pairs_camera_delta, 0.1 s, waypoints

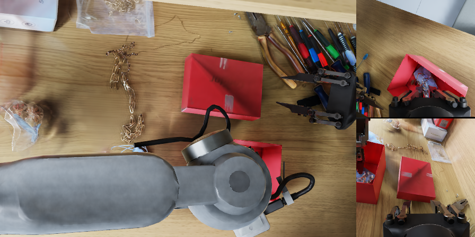R 179 -46 908, -83 -18 53, 16 -98 -8, 42. L 94 84 872, 17 6 98, -88 47 13, 14. Camera 859, 26 -21 -94

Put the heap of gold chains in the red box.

R: position x=+0 y=+1 z=+0 grip=+1 | L: position x=+5 y=-7 z=-35 rotation rx=+0.0 ry=+0.2 rz=+0.6 grip=+1
